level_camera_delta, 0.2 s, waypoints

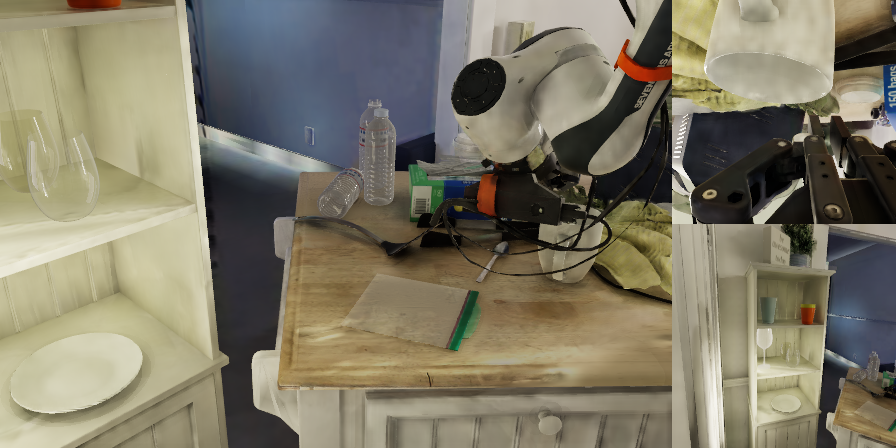R 338 337 922, 52 59 62, -80 9 59, 13. Camera 479, 0 40 92, 100 0 0

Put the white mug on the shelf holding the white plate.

R500502501496501503534
